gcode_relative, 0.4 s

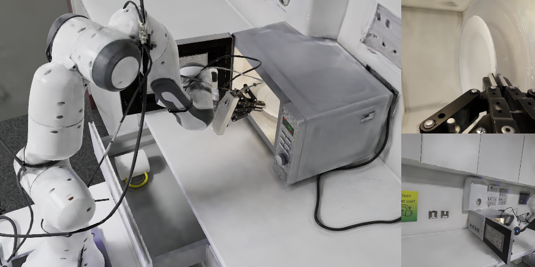R 651 181 80, 92 -16 -36, -36 0 -93, 5. Camera 1 -807 1080, 30 66 -69, 91 -41 0

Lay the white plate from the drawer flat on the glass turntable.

G91 G1 X-0.8 Y0.3 Z0.2 A0.0 B0.0 C0.0 S0.4
